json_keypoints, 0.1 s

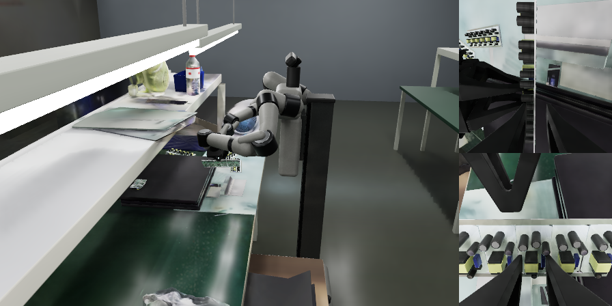R 322 38 143, -1 80 -60, 99 -6 -10, 21. L 313 88 181, -11 -58 -81, -2 81 -58, 18. Camera 30 1851 855, 12 -93 -34, -99 -13 0
{"right": {"points": [322.9, -58.6, 214.6, 301.3, 38.9, 145.1, 342.0, 36.5, 141.0]}, "left": {"points": [325.9, 157.8, 278.2, 312.2, 104.0, 170.1, 312.9, 72.9, 192.2]}}

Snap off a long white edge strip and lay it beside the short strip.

{"right": {"points": [323.3, -57.4, 215.3, 311.7, 39.5, 144.9, 331.5, 38.4, 142.8]}, "left": {"points": [324.7, 155.2, 275.6, 310.8, 102.3, 167.0, 311.6, 69.7, 190.0]}}
